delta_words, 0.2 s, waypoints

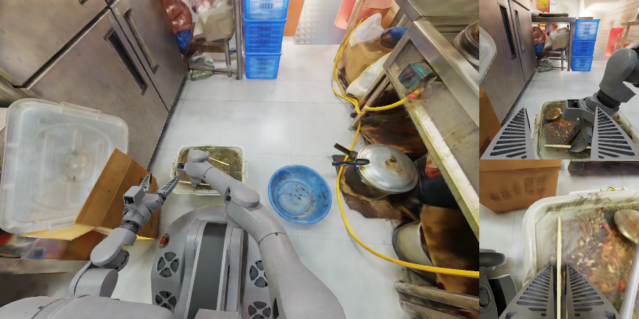R -305 943 375, -30 95 4, 12 0 99, 20. L -362 681 302, 9 40 91, 100 -1 -10, 119. Camera 1208, -4 87 49, 100 4 0

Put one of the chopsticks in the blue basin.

R left 1 down 1 tipaway 0 close 1
